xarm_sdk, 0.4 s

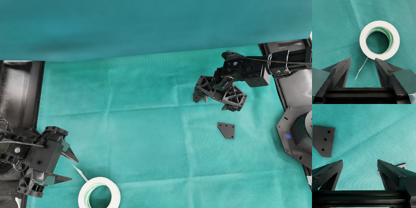R 133 -182 42, 4 -3 -100, -54 -84 0, 55. L -74 238 173, -17 -54 -83, -95 31 0, 37. Camera -195 28 780, 42 -1 -91, -8 -100 -2
right.set_servo_cartesian([133.5, -181.5, 41.8, 179.9, -2.8, -33.0])
right.set_gripper_position(683)
left.set_servo_cartesian([-73.7, 238.5, 173.2, -179.7, -34.2, -108.5])
left.set_gripper_position(466)

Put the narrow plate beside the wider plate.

right.set_servo_cartesian([174.4, -154.2, 45.2, 180.6, -0.8, -43.0])
right.set_gripper_position(679)
left.set_servo_cartesian([-73.7, 238.4, 173.3, -179.7, -34.3, -108.5])
left.set_gripper_position(474)
